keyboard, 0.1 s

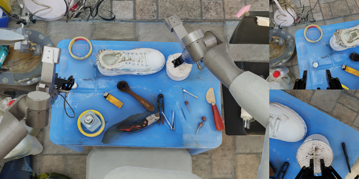R 170 1179 393, -6 99 13, 91 0 42, 14. L -239 1094 312, 10 82 57, 98 0 -18, 44. Camera 1281, 0 97 24, 100 0 0

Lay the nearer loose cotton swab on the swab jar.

R> d10 r15 s12 i3 e2 j1 z6
